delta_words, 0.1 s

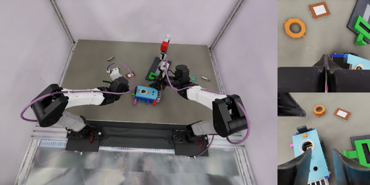R 95 729 479, -85 32 41, 46 11 88, 41. L -62 776 481, 19 52 83, 90 -44 7, 0. Camera 869, 1 87 49, 100 -2 0

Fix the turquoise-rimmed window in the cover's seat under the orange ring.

R right 10 down 2 away 8 tipnear 1 cw 3 tipright 1 open 17 L left 1 down 3 away 3 tipnear 3 ccw 1 tipleft 1 open 40
